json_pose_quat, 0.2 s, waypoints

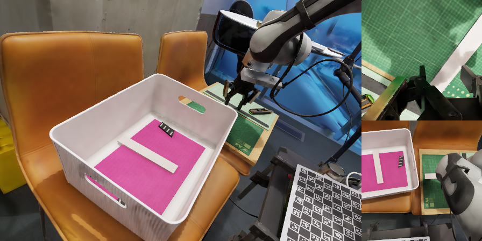R 580 -263 83, -1 2 -100, 82 57 0, 54. Camera 455 442 440, 33 -73 -60, -77 -57 27
{"arm": {"position": [0.580, -0.263, 0.083], "rotation": [0.010, -0.466, -0.885, -0.007], "gripper": 0.054}}

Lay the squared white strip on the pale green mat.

{"arm": {"position": [0.591, -0.234, 0.084], "rotation": [0.010, -0.567, -0.824, -0.008]}}
